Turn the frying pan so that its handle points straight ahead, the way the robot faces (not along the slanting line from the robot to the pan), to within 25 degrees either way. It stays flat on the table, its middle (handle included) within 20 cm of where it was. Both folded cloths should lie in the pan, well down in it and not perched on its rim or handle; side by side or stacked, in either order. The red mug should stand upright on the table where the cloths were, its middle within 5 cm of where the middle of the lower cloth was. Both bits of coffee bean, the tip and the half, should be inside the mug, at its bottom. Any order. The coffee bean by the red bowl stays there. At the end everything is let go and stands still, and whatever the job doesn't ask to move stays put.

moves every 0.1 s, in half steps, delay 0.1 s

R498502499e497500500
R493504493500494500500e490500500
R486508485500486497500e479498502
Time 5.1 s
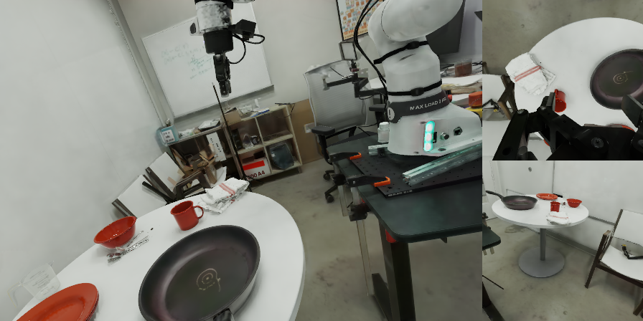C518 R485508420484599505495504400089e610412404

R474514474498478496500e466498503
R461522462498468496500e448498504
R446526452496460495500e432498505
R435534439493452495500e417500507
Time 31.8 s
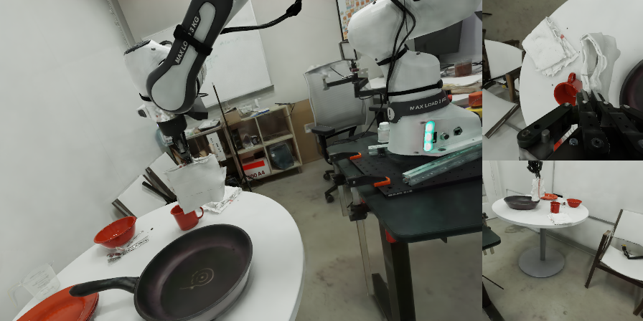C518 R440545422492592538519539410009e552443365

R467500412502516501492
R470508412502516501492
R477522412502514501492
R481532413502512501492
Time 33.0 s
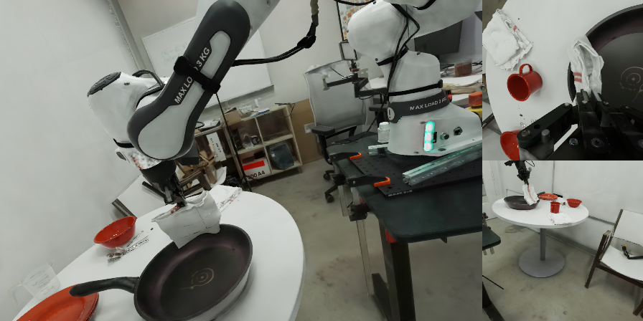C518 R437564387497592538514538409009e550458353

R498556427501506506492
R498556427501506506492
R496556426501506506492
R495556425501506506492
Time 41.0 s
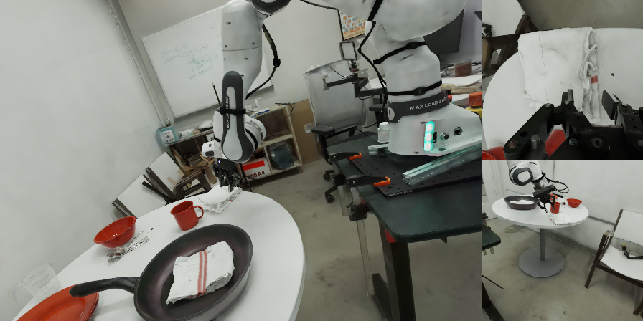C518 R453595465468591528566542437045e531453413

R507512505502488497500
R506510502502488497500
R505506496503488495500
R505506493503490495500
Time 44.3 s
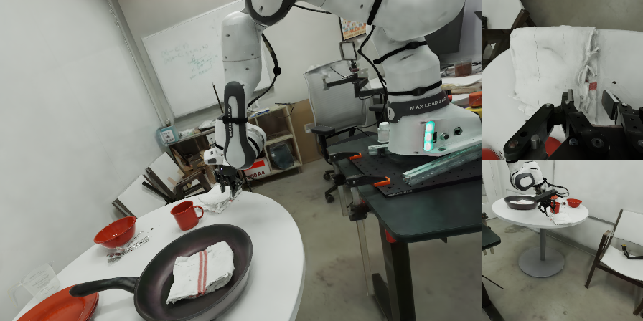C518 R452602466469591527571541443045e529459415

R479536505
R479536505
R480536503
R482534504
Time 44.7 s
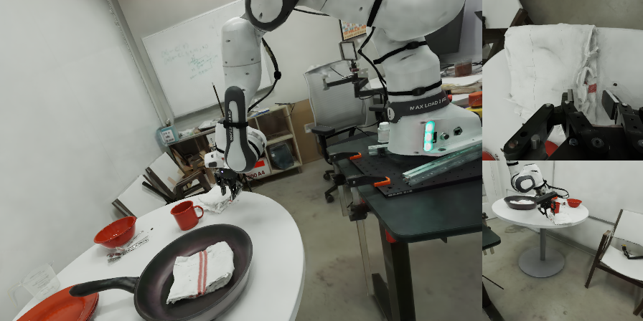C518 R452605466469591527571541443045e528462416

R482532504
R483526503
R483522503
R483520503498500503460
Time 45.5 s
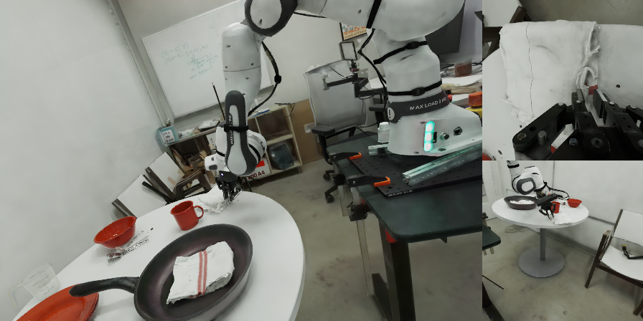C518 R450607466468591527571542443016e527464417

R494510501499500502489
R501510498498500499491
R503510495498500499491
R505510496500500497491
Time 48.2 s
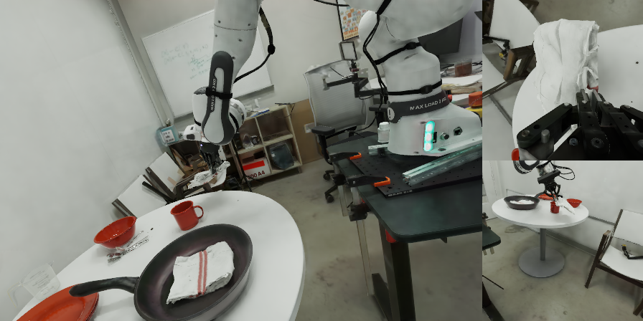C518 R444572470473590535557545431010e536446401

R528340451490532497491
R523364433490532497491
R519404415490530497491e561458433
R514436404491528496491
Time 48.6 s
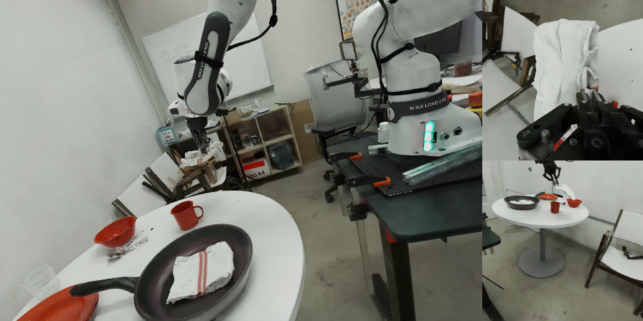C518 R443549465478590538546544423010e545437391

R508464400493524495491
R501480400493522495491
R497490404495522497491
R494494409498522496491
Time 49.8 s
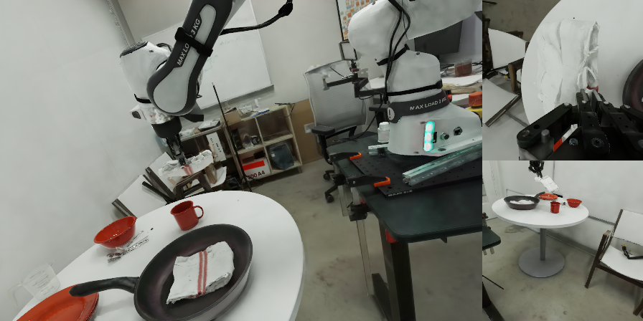C518 R435545422489591540524541412010e550442369

R488496403495522497491
R489502401495522497491
R494514402494518498491
R497524402494516498491
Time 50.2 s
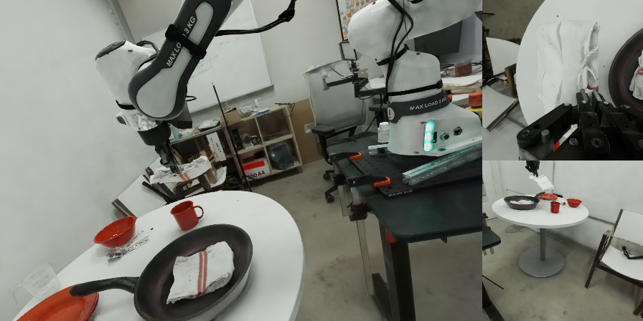C518 R432545409492591541516542410010e549447364

R504534405492512497491
R509540408493508495491
R514546412493506495491
R517548414493506495491
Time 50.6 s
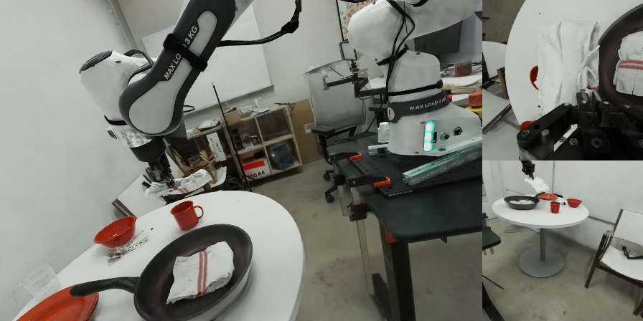C518 R431552396493591541513542410010e548452359

R519550415495506497491
R519548415494506498491
R519548415494504498491
R517546414494504498491
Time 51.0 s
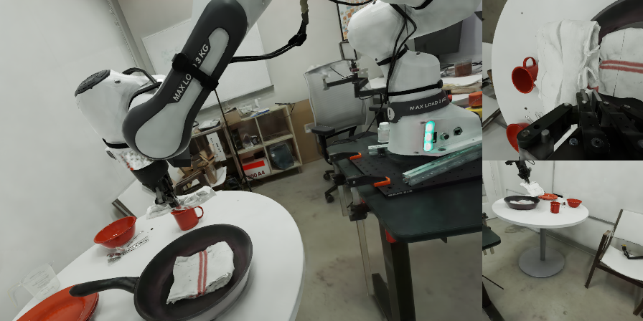C518 R433562385494591541512542410010e548458355

R516546416494504498491
R515546414494504498491
R515546414494504498491
R513546416494504498491
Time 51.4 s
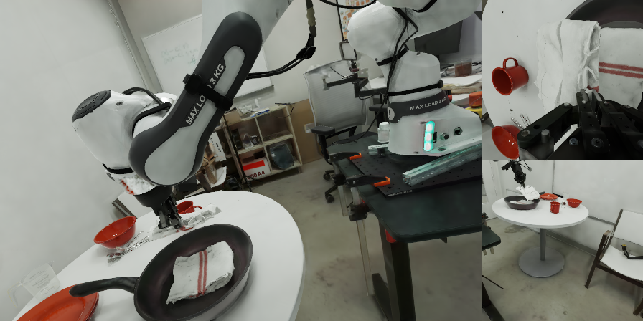C518 R435571373494591541512541410010e548463351

R512550418494504498491
R513552421494504498491
R511558427495504497491
R510562431497504498491
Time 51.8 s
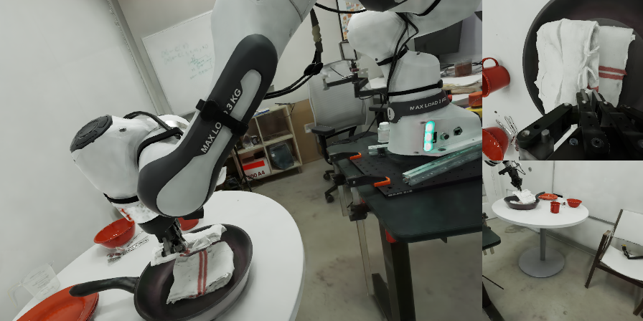C518 R436581363494591540513541410010e548470349

R509562440497504498491
R506558450495506497491
R504546461494506498491
R502536467494504498491
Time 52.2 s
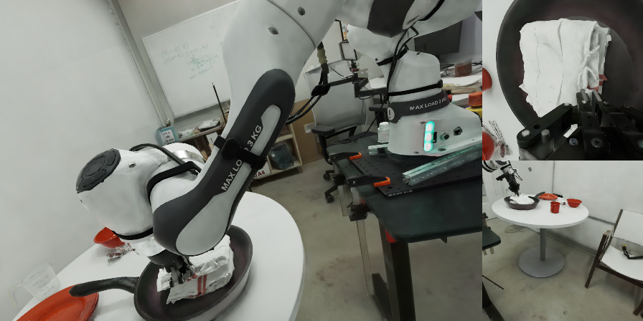C518 R438592356494591541513542410010e547478347

R498524472494504498491
R498516472494504498491
R497510473492504497491
R499506474492504497491
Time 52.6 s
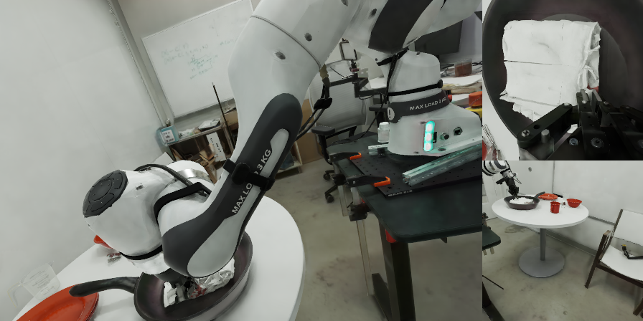C518 R438599353494591542512542410010e546483346

R500504476492504497491
R502502477492504497491
R502502480492504497491
R503500482492506497491
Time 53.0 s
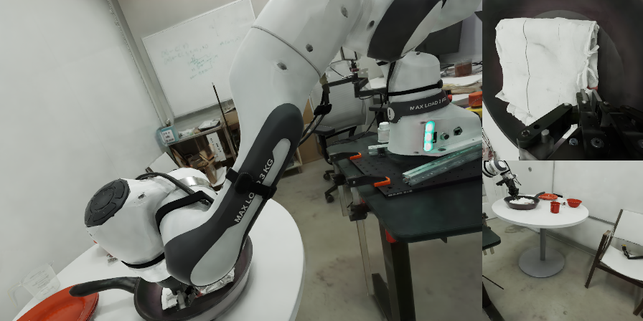C518 R437602352494591541513542410010e545486347

R502496484492506497519
R502492484494506498519
R503490485494504498518
R505488486492504497508
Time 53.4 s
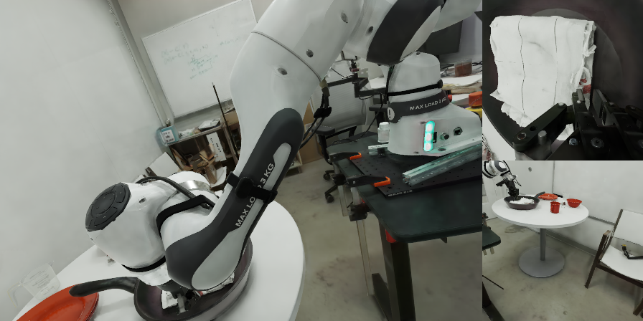C518 R437603352494591541512542410025e545487347

R505488486493504495500
R505486486492504497500
R504486488495504497500
R506486492
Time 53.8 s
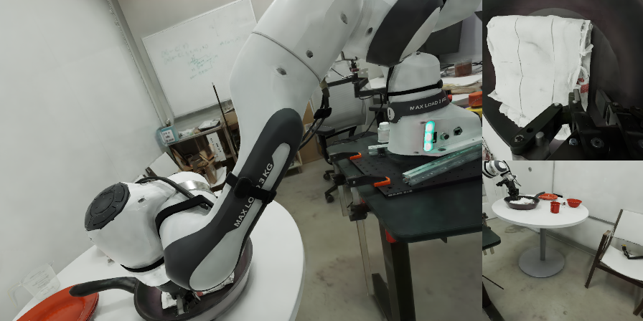C518 R437603351494592540511540409029e545487347

R505488496
R506490499
R503492502
R503496502
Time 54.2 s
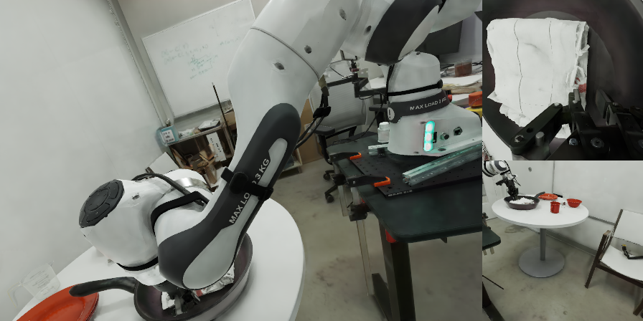C518 R437602350496592539510539408029e545486347

R502498504
R502500504
R502500504
R502500504
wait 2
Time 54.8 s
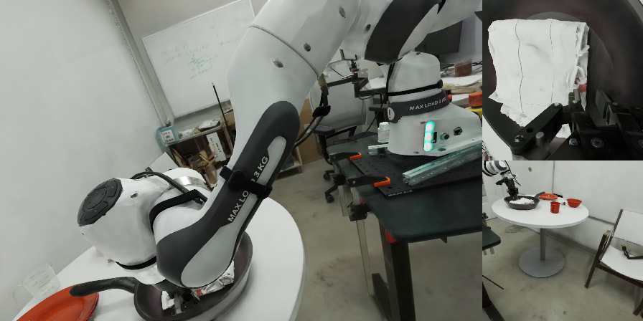C518 R438601350496592539510539408029e545486347

hold
hold
hold
hold
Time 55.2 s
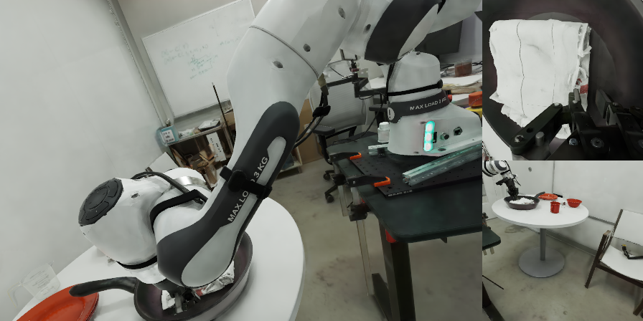C518 R438602350496592539511539409029e545485347

R500468500497498500500
R499438502493498500500
R495404514488498499500
R494382525484500498500
R492402549484500498500
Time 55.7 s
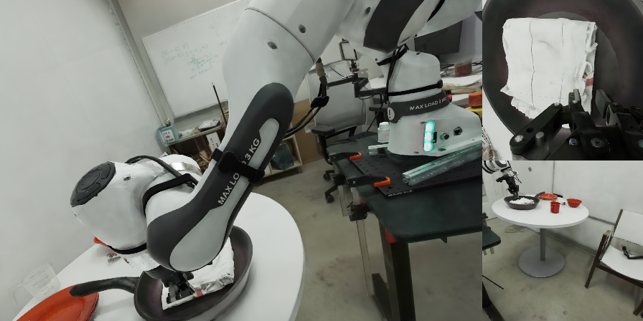C518 R436594351495593537512537408029e545480348

R492428566485502497500
R488466578485502497500
R482492583487500498500
R474504585487500501500
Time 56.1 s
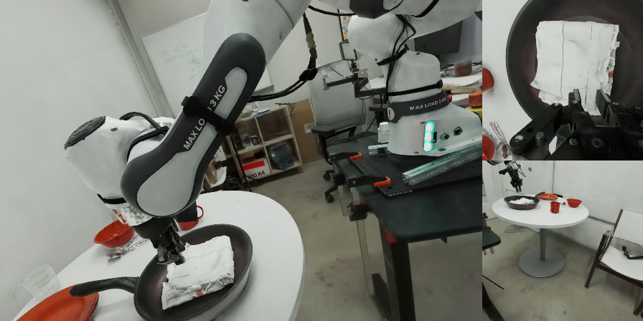C518 R435581361498595531512531406029e545470352

R469508584486498502500
R467508577486498502500
R465506576486498502500
R465504573485498504500
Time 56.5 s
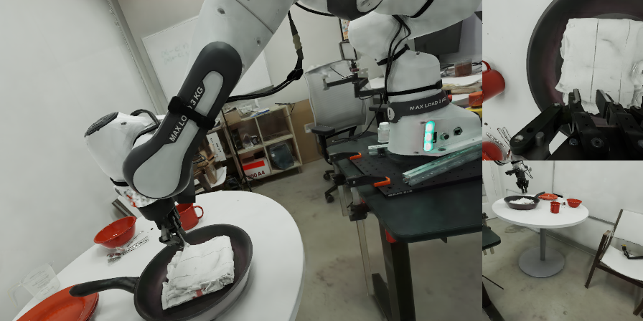C518 R432582376499596527512527405029e541468357

R462502574485498504500
R462502574483498503500
R462502574485498504500
R458502573485498504500
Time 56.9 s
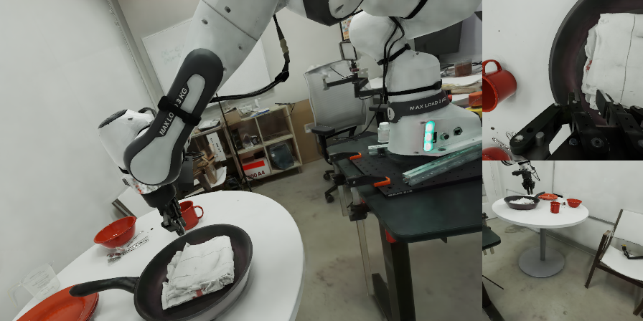C518 R428582389500597522513522403029e536467365

R453502572485498504500
R450502573485500504500
R449504574485500504500
R451504575486500502504
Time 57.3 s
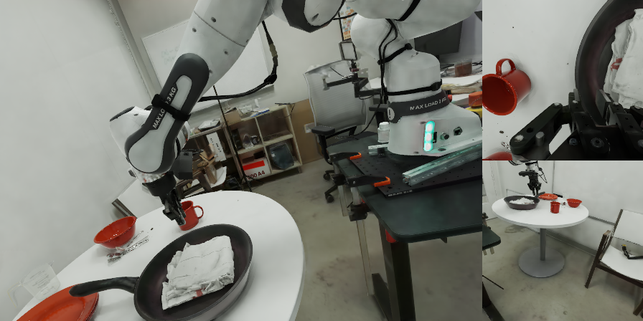C518 R425582402500599517513517402029e532467373

R452506577487498501500
R452508577487498501500
R452510577487498501500
R460514552492498501500
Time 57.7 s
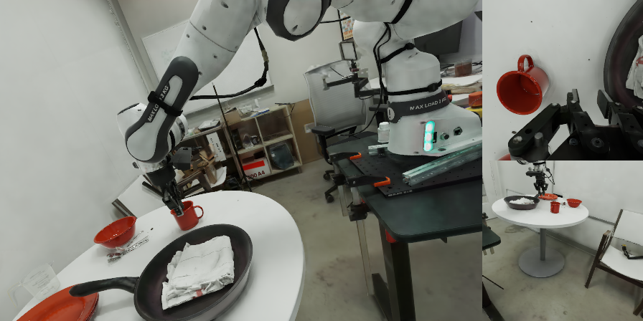C518 R421580415499599511513511401033e528468382

R461518548493498500500
R461520541493498500500
R462520539491500499500
R467520533493500500500
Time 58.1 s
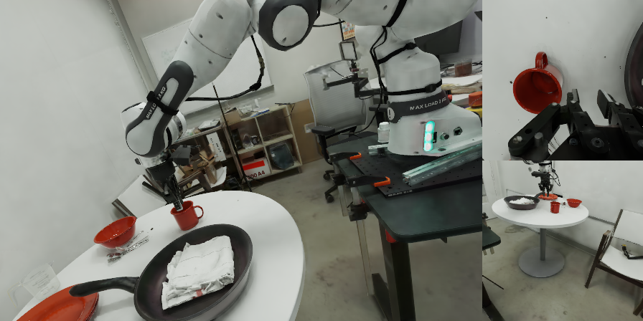C518 R418580424500600507514507401033e525471389

R469520529494500501500
R471520523
R473522520
R474522519
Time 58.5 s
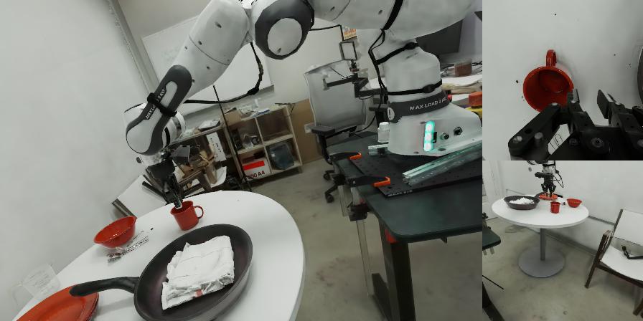C518 R416581429500600505513505401033e524474394

R476522517496500499500
R477520518
R476520520
R477518518
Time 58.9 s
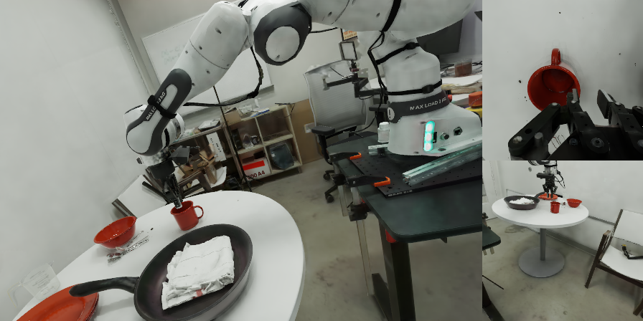C518 R415582431501600505513505401033e523476396

R480518510
R482518504
R483516500
R484516498
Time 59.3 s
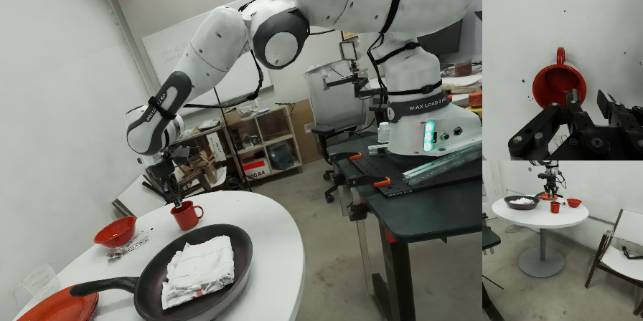C518 R414582433501600504513504401033e522478398

R486514500
R486512502
R487506501
R488500499
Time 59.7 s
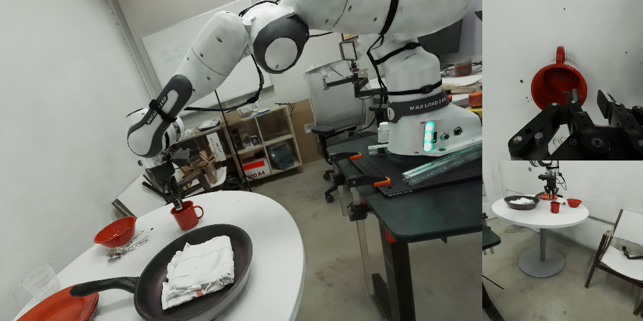C518 R413585434501600503514503401033e522480399

R492496497
R496494495
R501496496
hold
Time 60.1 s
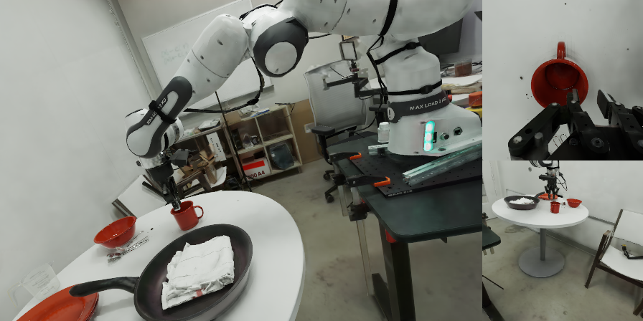C518 R412584433500600503514503401033e522481400

R504500501
R504500501
R504500501
R504500501
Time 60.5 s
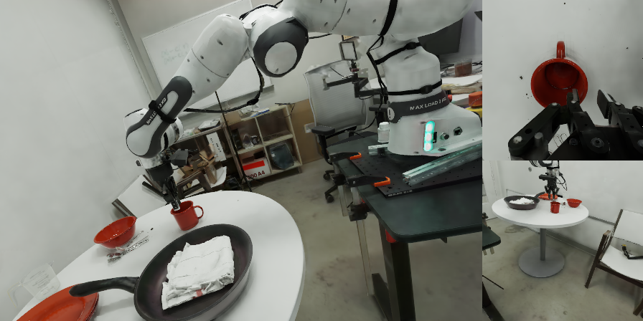C518 R412584433500600503514503401033e522481400

R504500501
R504500501
R504500501
R504500501
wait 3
R501496498
R500496500
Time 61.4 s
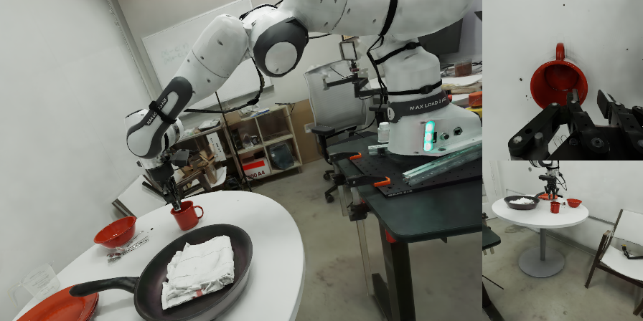C518 R412585433501600503513503401033e522481400

R500496500
R500496503
R500496503
R500496503
hold
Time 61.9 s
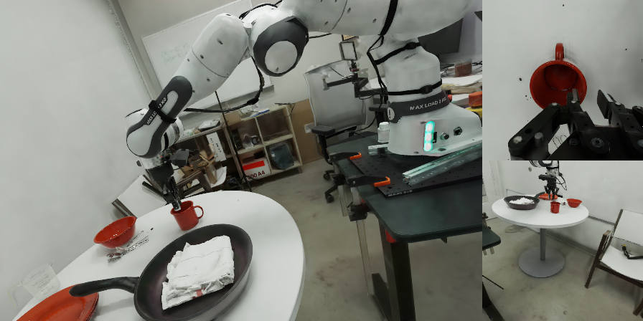C518 R412584433501600503513503401033e522481400

hold
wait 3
R498518503
R497534505
R495534504
